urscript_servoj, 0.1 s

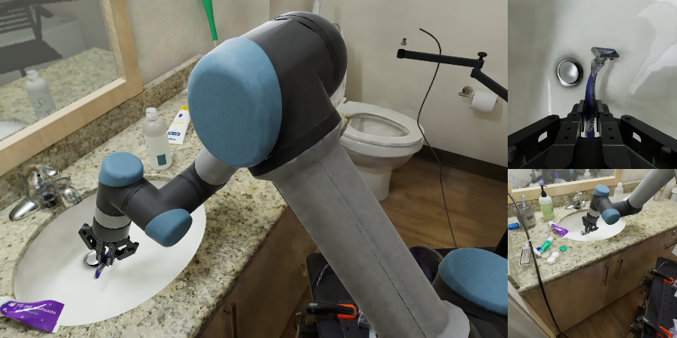R joints -218 -47 102 -163 -82 66, 285 645 -90, 7 33 -94, -20 -92 -34, 12. Camera -321 338 631, 78 -4 -62, -5 -100 0
servoj([-3.8009, -0.8253, 1.7849, -2.8480, -1.4232, 1.1532])
rq_move(218)

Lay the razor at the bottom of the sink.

servoj([-3.8009, -0.8099, 1.7842, -2.8625, -1.4233, 1.1531])
rq_move(255)
